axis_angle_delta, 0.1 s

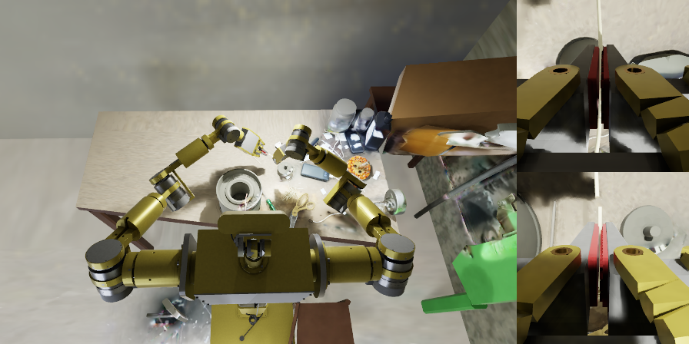R 509 -120 201, 22 15 -96, 55 -83 0, 1. L 584 -64 149, 13 -52 -84, 83 -42 38, 1. Camera -164 9 1372, 47 -3 -88, -3 -100 2

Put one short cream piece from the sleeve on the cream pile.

right position: -0.5 -0.2 0.4; rotation: 0.80 -0.18 0.57 0.5; gripper: 0.0
left position: 0.2 0.4 -0.3; rotation: 0.94 -0.21 0.28 0.5; gripper: 0.0
